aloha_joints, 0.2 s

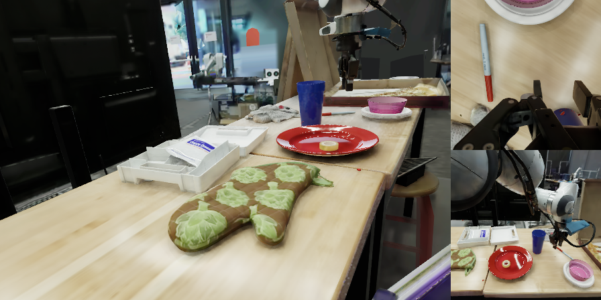R joints -21 10 -4 -111 -1 122 -78, 545 -256 120, 0 -3 -100, -80 60 -2, 40. Camera -78 585 270, 82 -47 -32, -52 -85 -9
[-0.361, 0.176, -0.074, -1.936, -0.021, 2.137, -1.354, 0.46]

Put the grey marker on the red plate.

[-0.385, 0.338, -0.070, -1.744, 0.019, 2.082, -1.410, 0.46]
